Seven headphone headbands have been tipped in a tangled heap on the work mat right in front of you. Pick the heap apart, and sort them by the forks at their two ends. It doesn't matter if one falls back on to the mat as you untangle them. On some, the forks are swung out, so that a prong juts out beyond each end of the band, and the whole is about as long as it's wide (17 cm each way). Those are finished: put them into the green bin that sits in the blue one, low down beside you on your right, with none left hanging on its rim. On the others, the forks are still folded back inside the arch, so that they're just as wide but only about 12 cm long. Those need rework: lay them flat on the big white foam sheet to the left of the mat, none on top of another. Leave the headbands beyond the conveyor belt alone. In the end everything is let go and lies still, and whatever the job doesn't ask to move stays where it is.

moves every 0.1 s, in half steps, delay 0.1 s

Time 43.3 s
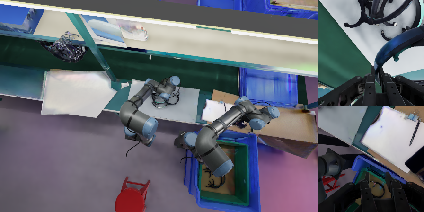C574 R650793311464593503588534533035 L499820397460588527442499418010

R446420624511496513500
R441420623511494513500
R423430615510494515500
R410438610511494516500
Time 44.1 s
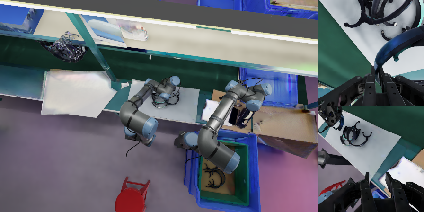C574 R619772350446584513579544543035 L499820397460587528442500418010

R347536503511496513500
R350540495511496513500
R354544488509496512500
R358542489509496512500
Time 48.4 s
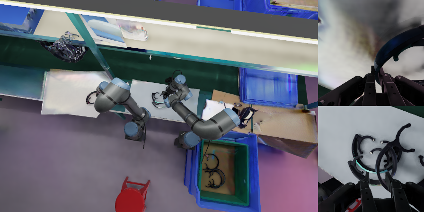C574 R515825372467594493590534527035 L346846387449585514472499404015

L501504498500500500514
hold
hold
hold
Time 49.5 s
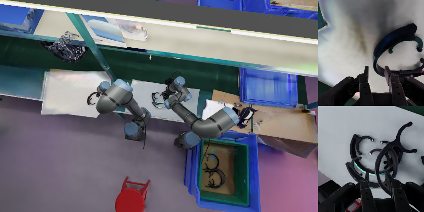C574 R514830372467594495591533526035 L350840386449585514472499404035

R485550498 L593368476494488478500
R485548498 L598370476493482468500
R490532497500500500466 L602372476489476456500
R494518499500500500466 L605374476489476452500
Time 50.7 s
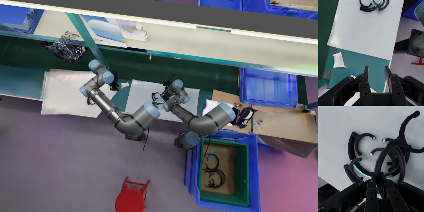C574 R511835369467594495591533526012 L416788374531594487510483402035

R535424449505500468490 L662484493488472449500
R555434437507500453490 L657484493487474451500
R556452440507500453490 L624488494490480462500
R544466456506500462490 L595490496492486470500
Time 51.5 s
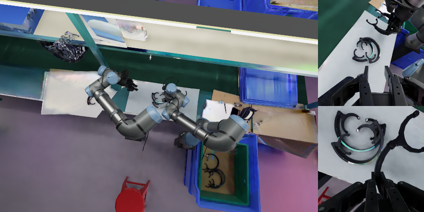C574 R522819355500600500596500527012 L454784373569572489520466408035

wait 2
R531494495 L526512495499488506500
R560488489 L552524494496476514500
R607480479 L592540489495458527500
R629476474 L612548487494448534500
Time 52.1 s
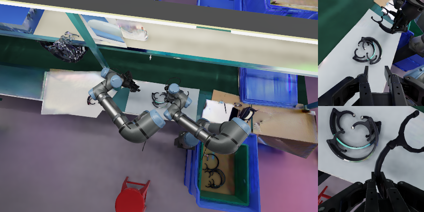C574 R529817354500600500596500527012 L460787372565576495531467411035

R647472471 L629556481495440536500
R647470471 L626556483494442534500
R595482481 L583536489496462523500
R596482480500498500490 L578534490496464523500
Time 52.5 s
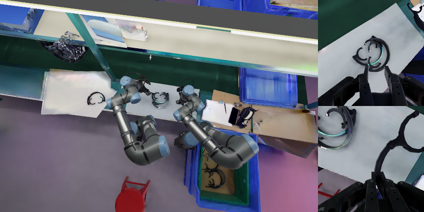C574 R554813349500600500596500527012 L482797369546588511566475429035

R555490489 L550522494498476515500
R597480481 L582536488496464523500
R554490490 L551524493498476515500
R596482480 L584538487496462523500
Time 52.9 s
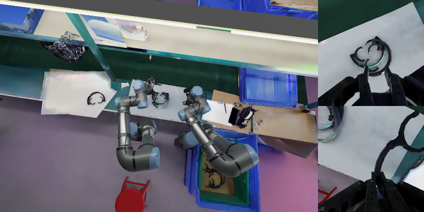C574 R568810346500600500596500528012 L493802368532593517581483444035

R554490488 L550524494498474515500
R597482478 L587540486495460525500
R607484468 L594550490496454530500
R646480449500498500490 L633570483494440538500
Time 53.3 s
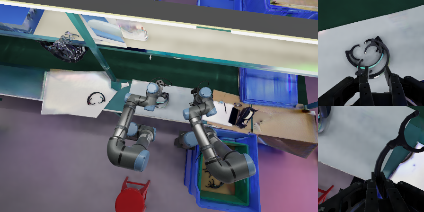C574 R583808342500600500596500528012 L506808366515597520593493463035

R637490432 L606586493497448533500
R633496423 L588596496496456526500
R624508408 L541592505498476515500
R616516397 L516574509499490506500
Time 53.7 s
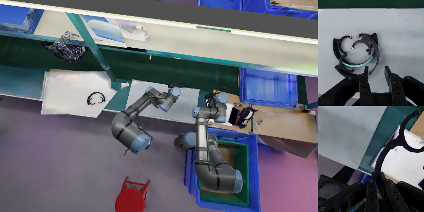C574 R608806330500600500596500529012 L525824364489598518599512493035

R602526386500498500490 L495542509
R593530381 L498520503
R581538374
R574540370
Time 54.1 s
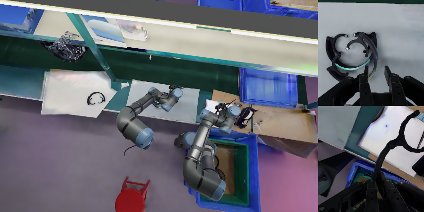C574 R626811309500600500595500530012 L525831365488598517599513495035

R567544366
R565544366500498500490
R558548362
R553548362
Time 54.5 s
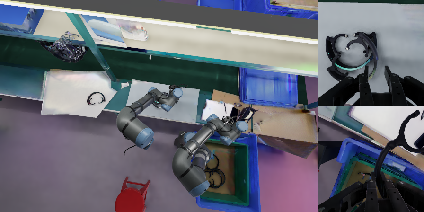C574 R638818288500600500595500530012 L525831365488598517599513495035

R545550360
R541550359499498502490
R533554357
R529554357
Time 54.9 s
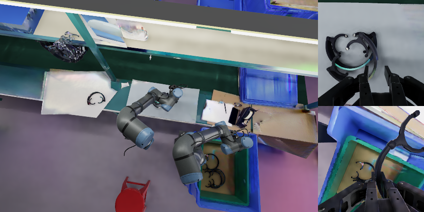C574 R647828259500600500595500531012 L525831365488598517599513495035

R522554355
R518552355
R513554355498498499490
R512554354
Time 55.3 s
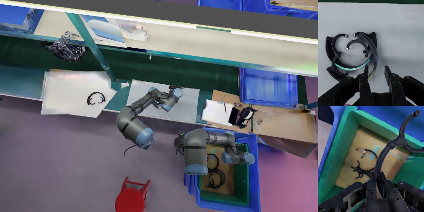C574 R651838233500600500595500532012 L525831365488598517599513495035

R509558354
R509558354
R509566359
R509572362500498500490
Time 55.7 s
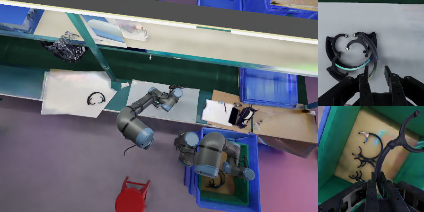C574 R653849207500600499595500533012 L525831365488598517599513495035

R508592375
R508604384
R506624411
R505634429
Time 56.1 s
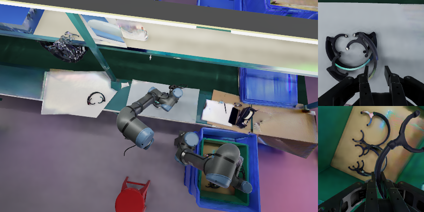C574 R654865185500600499594500533012 L525831365488598517599513495035

R501648463
R499654481
R499648497
R499638497
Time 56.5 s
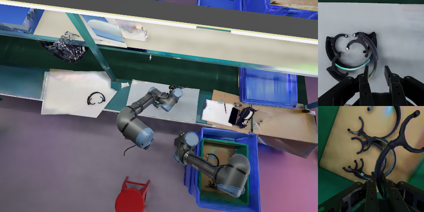C574 R655892178500600499594500533012 L525831365488598517599513495035

R501606498
R498580499
R501556498
R500550500
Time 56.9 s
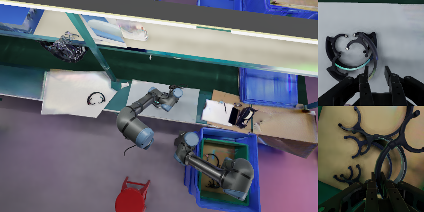C574 R655911178500600499594500533012 L525831365488598517599513495035

R501532498500500500523
R500516500500500500523
R501504498500500500523
R501502498500500500512
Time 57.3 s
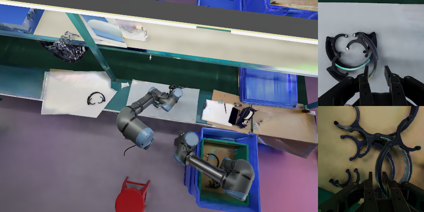C574 R655916178500600499594500533028 L525831365488598517599513495035

hold
hold
hold
hold
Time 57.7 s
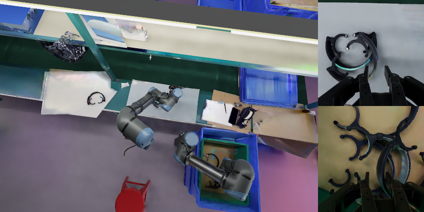C574 R655916178500600499594500534034 L525831365488598517599513495035

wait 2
R498466499 L502516504499500506500
R499432502 L505534508497498512500
R500380500 L503546511497498510500
R502356501 L497546510
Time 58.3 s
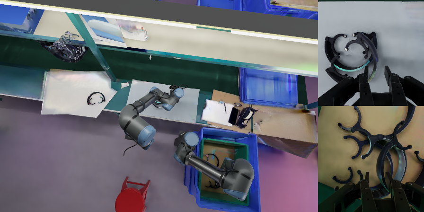C574 R654909178500600500594500533034 L526835366483597516598518496035

R503334499 L493542508
R502334501 L491542504
R503334499 L494528503499500502466
R500334500 L496516502499500502466
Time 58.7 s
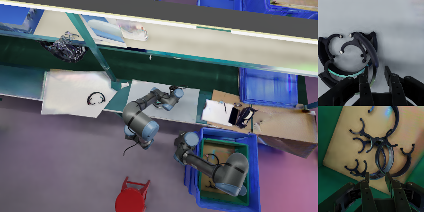C574 R654880178500600500594501533034 L525843367483597516598518496034

R503336499 L500504500500500500467
R503340499 L500500500500500500483
R503372499 L500500500500500500489
R502400501 L498500499500500500489
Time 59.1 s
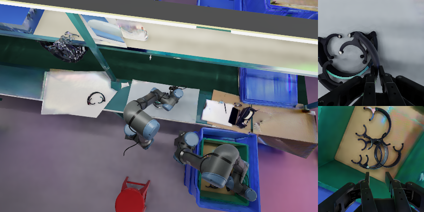C574 R655851178500600500594501533034 L524844368482597515598518496012

R502450501 L493474496502500501489
R503478499 L487448490
L475424483498500499490
L470420480496500495490
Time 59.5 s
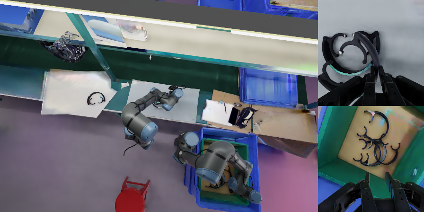C574 R655842178500600499594500533034 L523838366482597516598519496012

L446424466485500486490
L428432453476500481490
L427450455474500480490
L442464464480500483490
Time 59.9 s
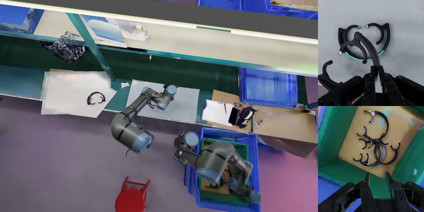C574 R655842178500600499594500533034 L513825360490599506599510495012

L470484480487500490490
L487494490495500497490
hold
hold
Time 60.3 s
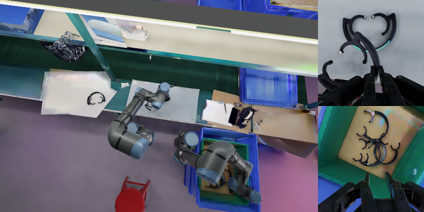C574 R655842178500600499594500533034 L507822356496600498600504494012

hold
hold
L470498503
L439496506
L389496507498500503490
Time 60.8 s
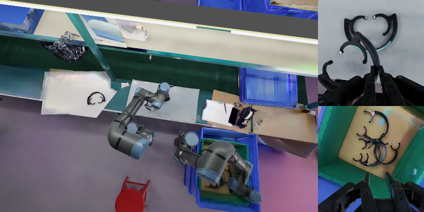C574 R655842178500600499594500533034 L504822357495600498600504494012

L366498507
L345498507497500505490
L345496507500500504490
L344496506499500506490
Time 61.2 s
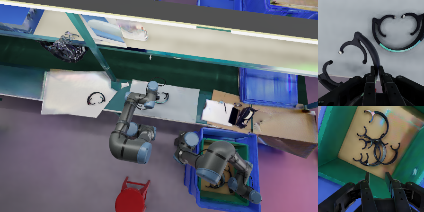C574 R655842178500600499594500533034 L480821358493600497600507494012

L345496507
L345498507497500505490
L344498508
L344498506497500505490
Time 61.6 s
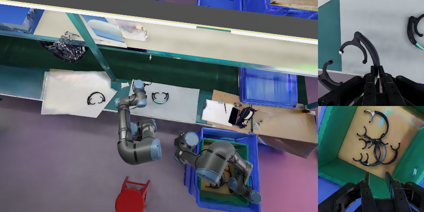C574 R655842178500600499594500533034 L452820360490599497599510494012

L343496507499500506490
L345496507499500506490
L346498509497500505490
L344498513
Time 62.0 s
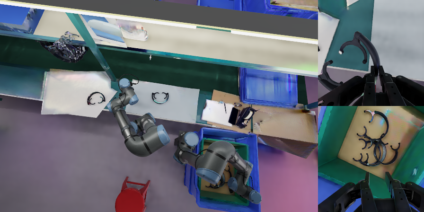C574 R655842178500600499594500533034 L423820362487599495599513494011

L343500514497500505490
L343500514
L346502516499500506490
L345504518
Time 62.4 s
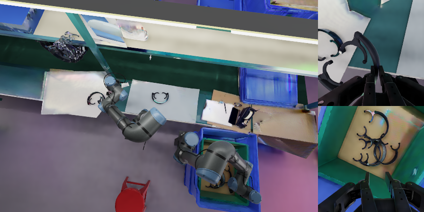C574 R655842178500600499594500533034 L395820364484599494599515494011

L346506521499500506490
L345508523
L346508525499500506490
L346510525
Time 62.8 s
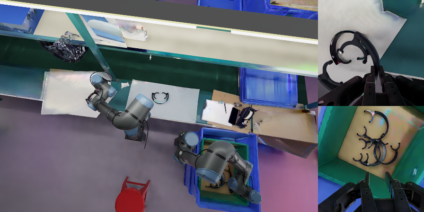C574 R655842178500600499594500533034 L367821368481598493598518494011

L347512528497500505490
L347514528497500505490
L348514529497500505490
L349518527500500504490
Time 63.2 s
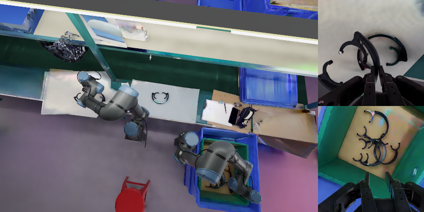C574 R655842178500600499594500533034 L339823373478597492598521494011

L348520529500500504490
L380552522
L412582516498500503490
L462592505
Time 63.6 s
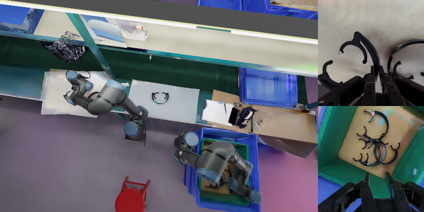C574 R655842178500600499594500533034 L314829378476597492597524494011

L482576503
L500558500
L501554498
L501532498500500500524
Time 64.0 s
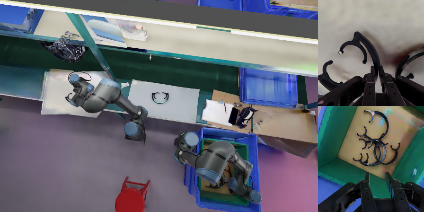C574 R655842178500600499594500533034 L310843379475596491597525494011

L501518498500500500524
L501504498500500500524
L503504499498500499513
hold
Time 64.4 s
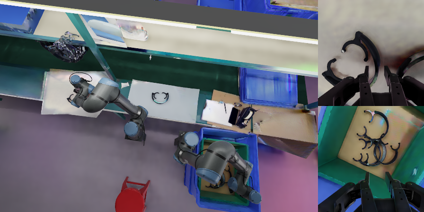C574 R655842178500600499594500533034 L310846379475596491597525494034

hold
hold
hold
hold
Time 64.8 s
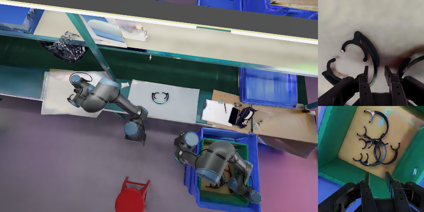C574 R655842178500600499594500533034 L310846379475596491597524494035

L508472502
L515442506
L534398506
L546378504500502500500
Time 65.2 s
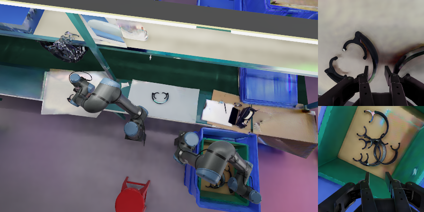C574 R655842178500600499594500533034 L312842379476597491597524494035

L581386485501510498500
L605410467500516496500
L629436450500522496500
L632446445499522495500
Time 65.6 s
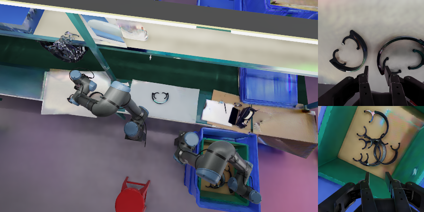C574 R655842178500600499594500533034 L328821376477597492597522487035

L636454443499524495500
L633454444499524495500
L636456446498524496500
L637458448498524496500
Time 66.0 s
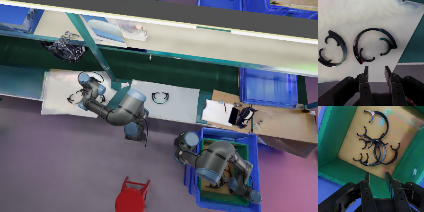C574 R655842178500600499594500533034 L352813366479598495594519473035

L643466454499524495500
L644470460499524495500
L648480466499524495500
L649484472499526495500
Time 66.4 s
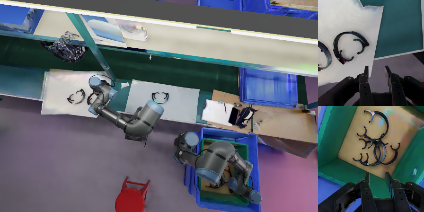C574 R655842178500600499594500533034 L378807357481598497590516459035

L650494481499526495500
L653498488499524495500
L654508495499524495500
L652512499499524495500
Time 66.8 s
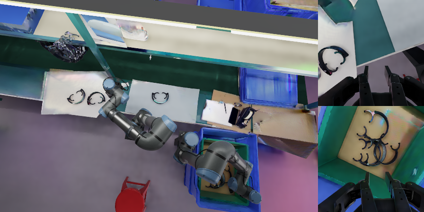C574 R655842178500600499594500533034 L405805354484599498583512445035

L651520508499524495500
L650522509499522495500
L651524512499522495500
L651524512499524495500
